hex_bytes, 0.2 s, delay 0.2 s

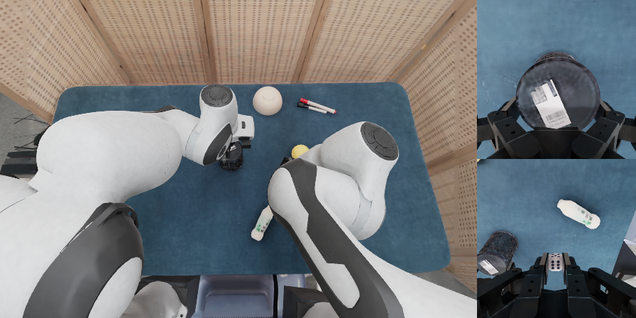R 96 658 154, -34 94 -1, 2 0 -100, 17. L -49 800 317, 0 100 -1, 3 -1 -100, 85. Camera 880, -1 94 34, 100 1 0

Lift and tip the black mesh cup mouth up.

800800800800800800FFF7FB7FD7FD800800800015
